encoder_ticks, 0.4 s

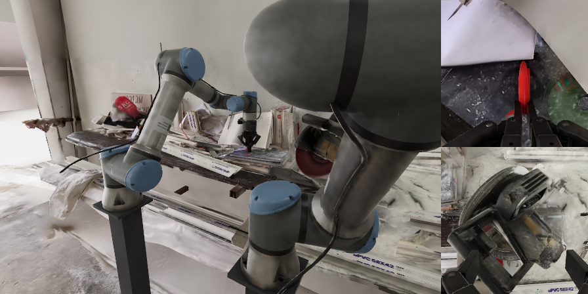R joints -73 -54 -112 -76 82 15, 377 -374 431, 49 0 -87, -2 -100 -2, 88. L joints -97 -123 -83 -64 90 -56, 660 89 89, 0 0 -100, 74 -67 0, 8. Camera -496 -484 501, 80 53 -29, 55 -84 0
1213,1433,776,1186,2984,2222,88,940,645,1100,1325,3073,1411,8

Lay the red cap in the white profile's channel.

1213,1433,776,1186,2984,2222,88,933,701,1087,1278,3066,1396,0
